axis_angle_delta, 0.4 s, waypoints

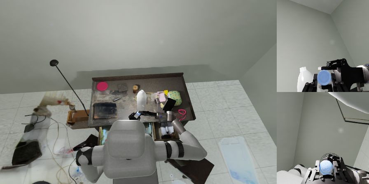R 315 -74 275, 10 96 26, 20 24 -95, 30. L 306 -63 271, 47 -64 61, -60 -74 -31, 30. Camera -112 -44 1270, 53 -3 -85, -7 -100 -1

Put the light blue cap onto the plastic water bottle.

right position: 0.0 0.0 0.0; rotation: 0.99 0.15 0.00 0.1; gripper: 1.4
left position: 0.0 0.0 0.0; gripper: 1.9
